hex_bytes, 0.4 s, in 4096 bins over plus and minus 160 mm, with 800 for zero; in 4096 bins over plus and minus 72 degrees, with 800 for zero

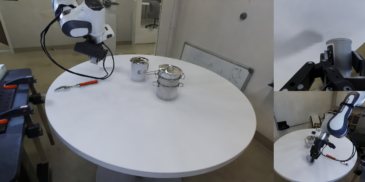R -210 332 877, -16 83 53, -97 -24 9, 42. Camera 393, 3 52 86, 100 -6 0

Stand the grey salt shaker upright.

8A37998D97CC69D63DF9B
